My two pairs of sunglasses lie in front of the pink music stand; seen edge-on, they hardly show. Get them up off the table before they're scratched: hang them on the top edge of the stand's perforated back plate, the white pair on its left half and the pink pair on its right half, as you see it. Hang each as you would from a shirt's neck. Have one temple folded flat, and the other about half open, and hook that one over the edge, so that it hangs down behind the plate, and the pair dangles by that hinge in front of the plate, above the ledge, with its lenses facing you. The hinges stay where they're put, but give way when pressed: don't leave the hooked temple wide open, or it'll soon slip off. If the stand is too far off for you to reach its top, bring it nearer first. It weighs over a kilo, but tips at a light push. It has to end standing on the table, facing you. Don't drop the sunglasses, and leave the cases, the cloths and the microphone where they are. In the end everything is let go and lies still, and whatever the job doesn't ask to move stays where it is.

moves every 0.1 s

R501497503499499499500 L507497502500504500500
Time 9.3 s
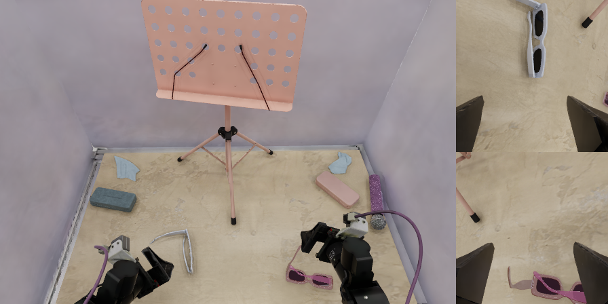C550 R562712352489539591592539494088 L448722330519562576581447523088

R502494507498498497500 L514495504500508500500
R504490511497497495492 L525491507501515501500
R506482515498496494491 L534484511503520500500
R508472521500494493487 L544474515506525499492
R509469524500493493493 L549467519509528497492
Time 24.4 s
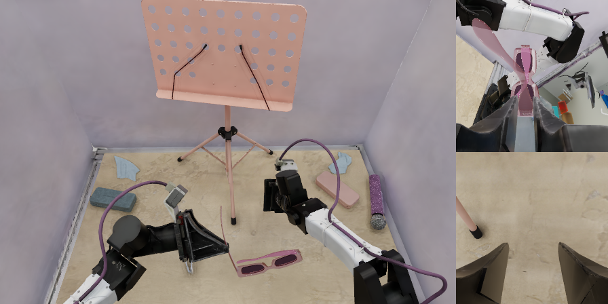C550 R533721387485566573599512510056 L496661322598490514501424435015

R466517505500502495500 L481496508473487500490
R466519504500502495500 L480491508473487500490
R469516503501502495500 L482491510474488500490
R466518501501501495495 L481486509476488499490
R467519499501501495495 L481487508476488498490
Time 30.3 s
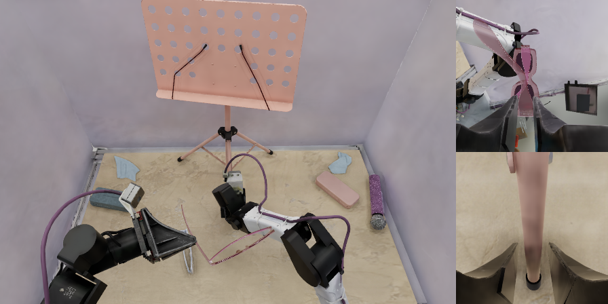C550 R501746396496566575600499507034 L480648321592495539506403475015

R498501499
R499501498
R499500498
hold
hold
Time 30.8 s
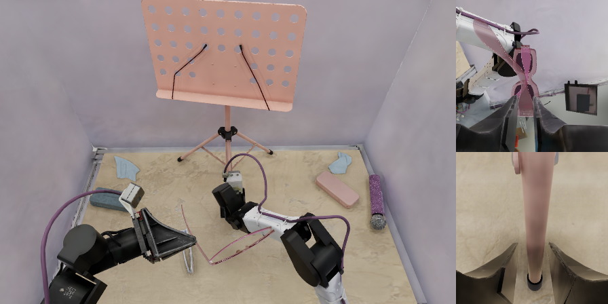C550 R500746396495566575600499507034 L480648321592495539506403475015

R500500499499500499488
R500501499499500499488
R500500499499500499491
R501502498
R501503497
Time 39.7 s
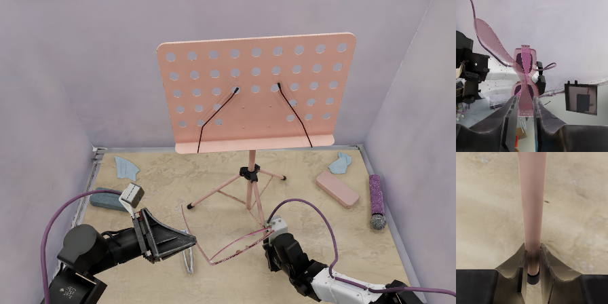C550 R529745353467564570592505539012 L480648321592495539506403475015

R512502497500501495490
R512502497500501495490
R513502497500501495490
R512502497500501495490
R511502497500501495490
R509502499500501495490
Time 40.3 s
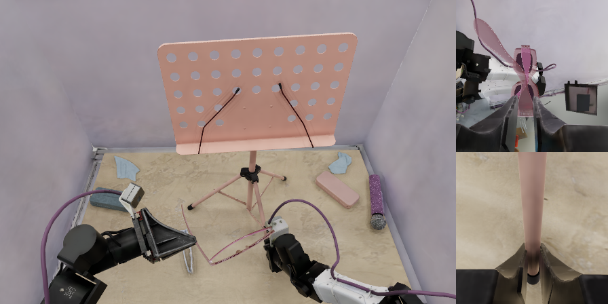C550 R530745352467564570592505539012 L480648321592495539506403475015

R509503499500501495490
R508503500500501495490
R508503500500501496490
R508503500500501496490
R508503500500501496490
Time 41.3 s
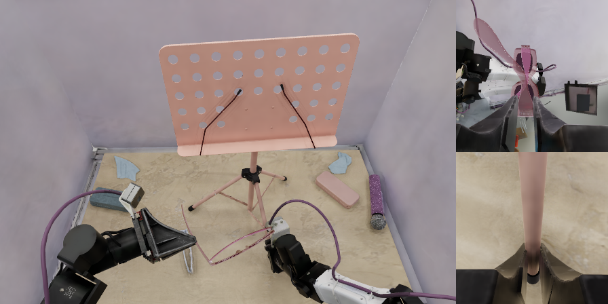C550 R531745352469565570592503538012 L480648321592495539506403475015

R503501501
R503501501
R502501501
hold
hold
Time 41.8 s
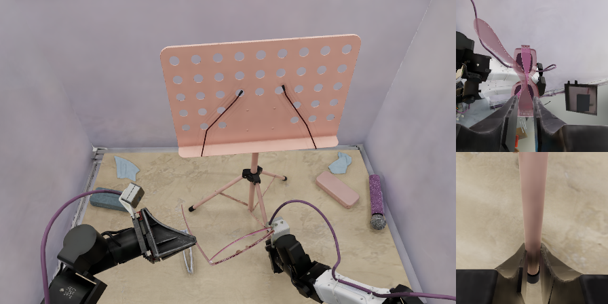C550 R532745352470565570593501538013 L480648321592495539506403475015

hold
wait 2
R496500504501501500514
R494501507501502500500
R494500507500502500522
R489497506500503506511
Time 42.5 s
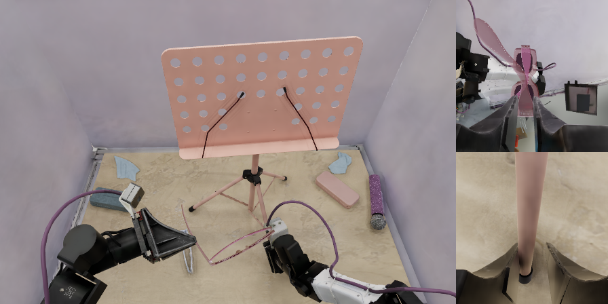C550 R534747352476567570592493539031 L480648321592495539506403475015

R487494505500503508507
R484493504500503510500
R484493503500503511500
R484493503500503511500
R484493503500503511500
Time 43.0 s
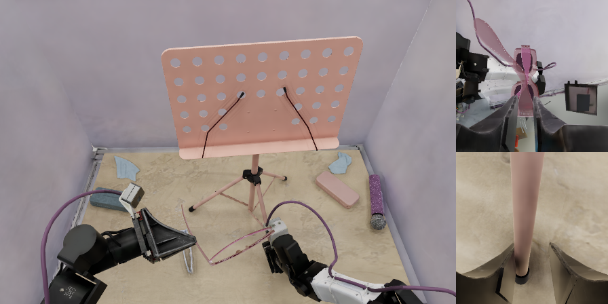C550 R535747353477567570592492538035 L480648321592495539506403475015

R487486498500502511508 L500500501499499501490
R490478492500502511508 L501499501497499501490
R491470486501500512511 L501499502494499501490
R491465482502497513506 L501497502493498501490
R488465485504494516505 L501494503492497501490
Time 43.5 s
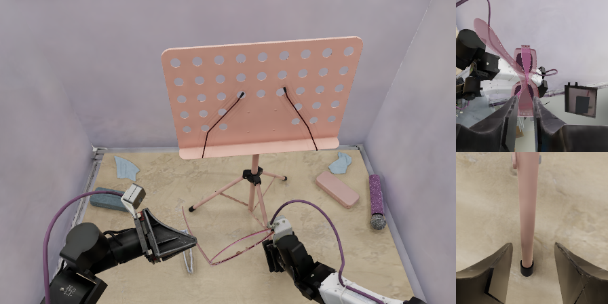C550 R534738351472561574593497537047 L481650321592499540507402480015

R484469487504490518500 L500492503491497501490
R480471490506486519500 L500492503490496501490
R478472492507483520500 L500494503488496501490
R480469494511482519500 L501496504487495502490
R480465494514480519500 L501496503487495502490
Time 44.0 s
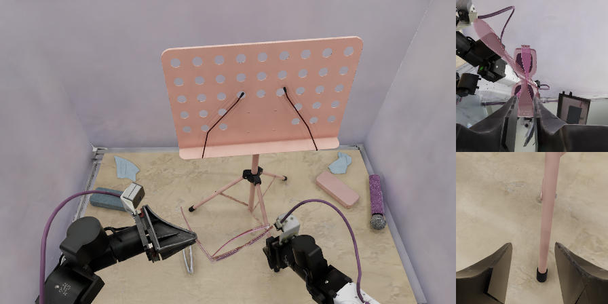C550 R529725351453545576587509548048 L481649323590506544509401494015

R480460491517479518500 L500497503486495502490
R480457489519478517500 L499497503486494503490
R482456486521477514500 L498498503486494503490
R483456484522477513500 L498498502487494503490
R483457482523477510500 L498500501487494503490
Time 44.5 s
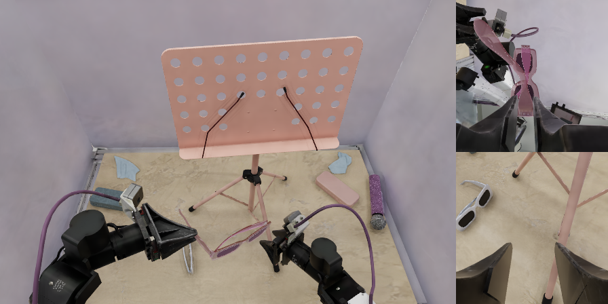C550 R525709350434518573575509566048 L480649324587516547512401511015

R483457481524477509500 L498500500486494503490
R482457480525477507505 L498500499486495503490
R483458480526478506505 L497499499487494503490
R484459478526479505507 L496501499487494504490
R485459477527479504500 L496501498487494504490
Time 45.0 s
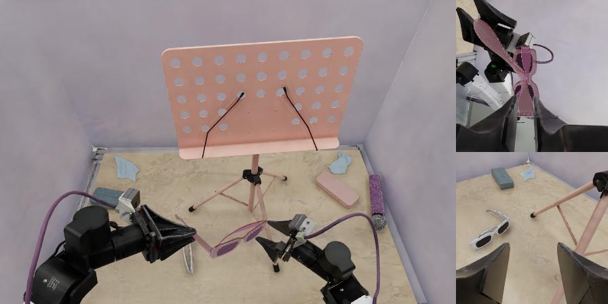C550 R520692347420493559560492580054 L479650324582528550515405528015

R487461475527480502505 L495501498487494504490
R488462474528481501500 L495502497487494505490
R490463471528481500505 L496503496487494505490
R491463470529482500500 L496503496487494505490
R493465469529483499505 L498503496487493505490
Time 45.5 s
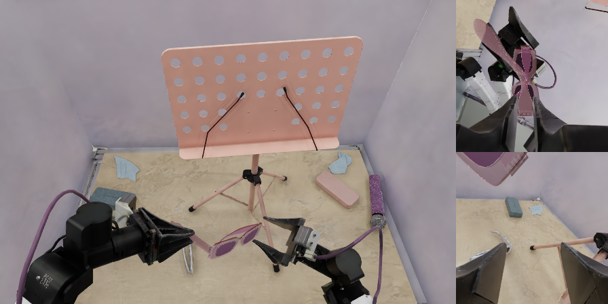C550 R516680340411477539545467583061 L478652324577540550517412544015

R494465468530483499500 L499502497488493505490
R496468468530484498505 L500501497489493505490
R497473470528486497500 L500501498491493505490
R498480473523488497500 L499501499493494504490
R498485475520490496500 L499500499495495503490
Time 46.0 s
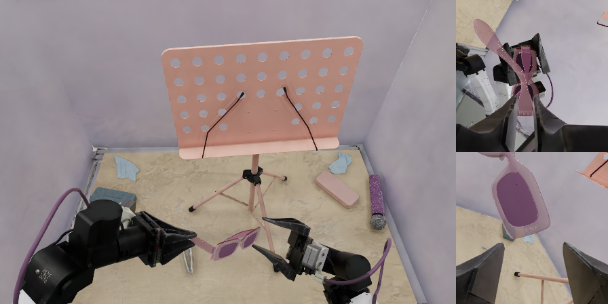C550 R515670332407468518534442574066 L479653323572550548519420556015

R499489479517491496500 L499499500496496503490
R500492482514492496500 L501496499497497502490
R500493483512493496500 L501495498498497501490
R500496487509494497500 L501495498
R500498487508495497500 L502496499499498501490
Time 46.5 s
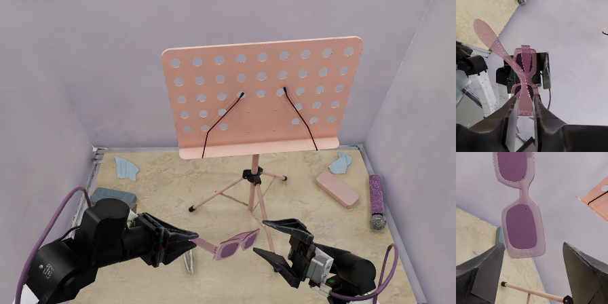C550 R515666328406468508529430565066 L480655323569555547520423561015

R500499487509495496500 L504495500499497502490
R500499487508495496500 L505493499499498502490
R500500489506495496500 L503493499
R501501492504496497500 L500495500
R501502494502497497500 L499496500
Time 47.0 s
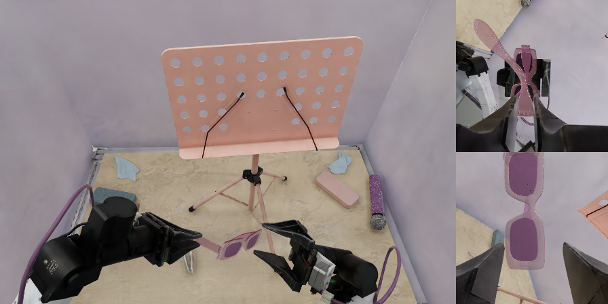C550 R515665326405469503527424560066 L481655323567558547521425563015

R501503495500497498500 L499495499
R500504496499498498500 L500495499
R500504496499498498500 L500494499
R500504497498498498500 L500494499
R500504499498498498500 L500496500
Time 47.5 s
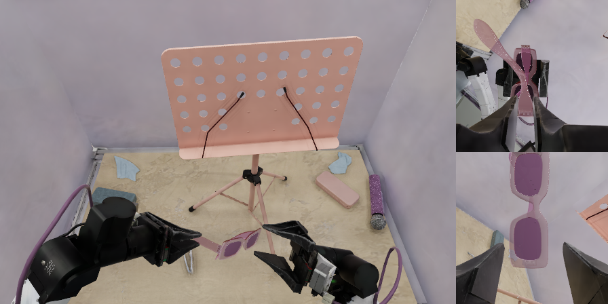C550 R515665325405470501525423558066 L481654323567557548520425563015

R500504500497499498500
R500503499
hold
R499502501
hold
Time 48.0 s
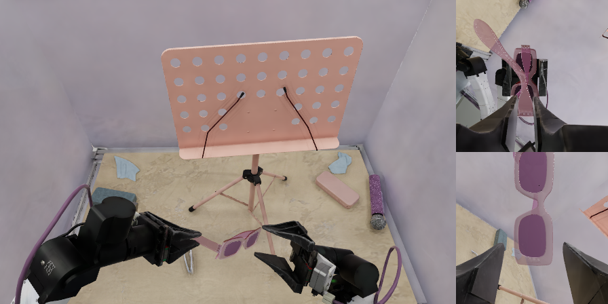C550 R515666325404471501524423560066 L481653323567557548520425563015

hold
hold
hold
hold
hold
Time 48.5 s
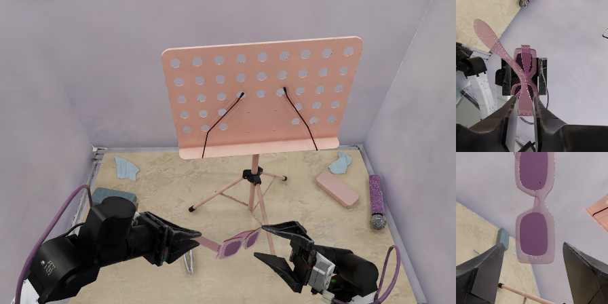C550 R515667325404472501523424561066 L481653323567557548520425563015

hold
R495497501501499501500
R491496502
R489494503501499502500
R492496505
R493498508501502503500
R493498508501502503500
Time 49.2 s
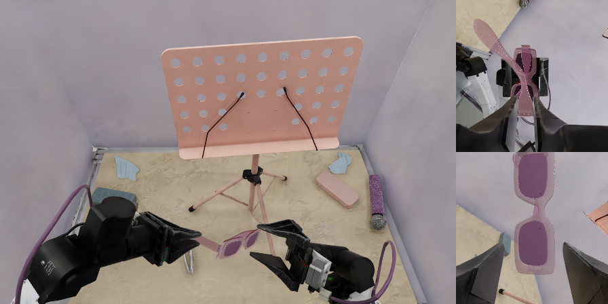C550 R512666325404471499522425563066 L481653323567557548520425563015

R492495506502502503500
R492493505503502503500
R494492505504502503500
R496495505503502503500
R498497505503503502500
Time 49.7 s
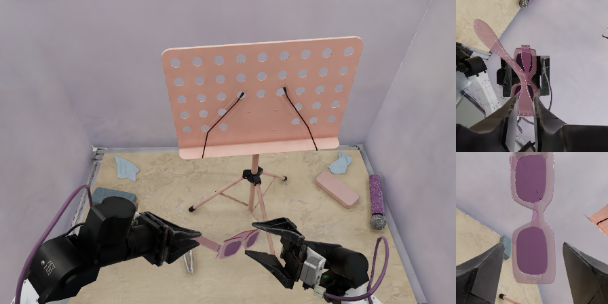C550 R509665326405470498522426563066 L481653323567557548520425563015

R499496504503503502500
R500495502504502502500
R500496502503502502500
R500496502503502502500
R500496501503502502500
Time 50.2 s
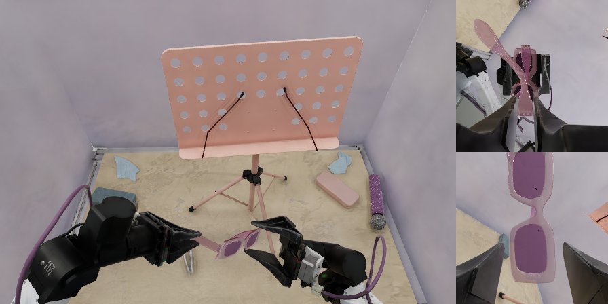C550 R509665327405470499523426563066 L481653323567557548520425563015

R500497501503501501500
R500498500
hold
R501498499
hold
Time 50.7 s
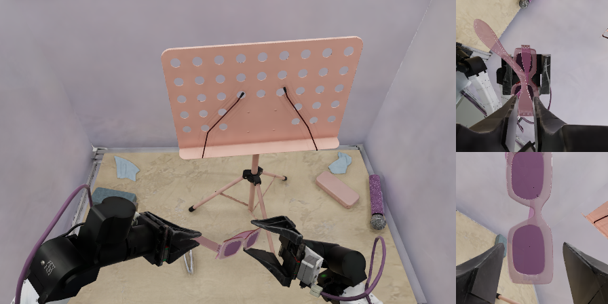C550 R509665327405469499524425561066 L481653323567557548520425563015

hold
hold
hold
hold
hold
R500501499499500500486
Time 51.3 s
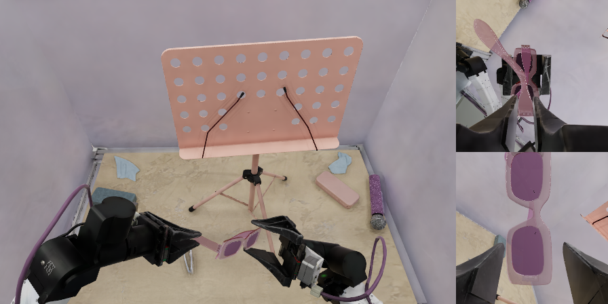C550 R509664327405469499524424561064 L481653323567557548520425563015

R500501499499500500486
R500501499499500500489
hold
hold
hold
R500502501499500500493
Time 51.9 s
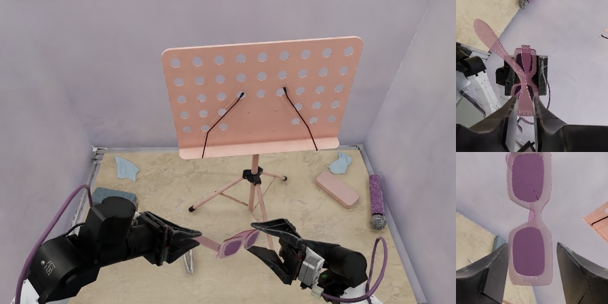C550 R509664327405468499525424560052 L481653323567557548519424563015

R500502501499500500493
R499502501499500500495
R499502501 L499503499
R499502501 L499502499
R500502501 L499503499
R500502501499500500493 L499502499
R500502501499500500493 L499502499
